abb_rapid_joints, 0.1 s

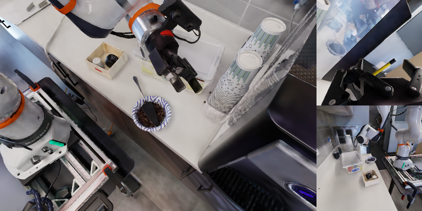R joints 16 2 -29 -146 -79 92 -78, 328 -321 307, -30 -95 -13, -70 13 70, 89. Camera 128 -406 636, 33 32 -89, 68 -73 -1
MoveAbsJ [16.5,1.9,-28.7,-145.9,-78.9,92.1,-78.4], vmax, fine, tool0;
g_MoveTo 89.0;

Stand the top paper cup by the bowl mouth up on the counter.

MoveAbsJ [23.0,11.4,-37.7,-148.1,-96.9,92.7,-97.3], vmax, fine, tool0;
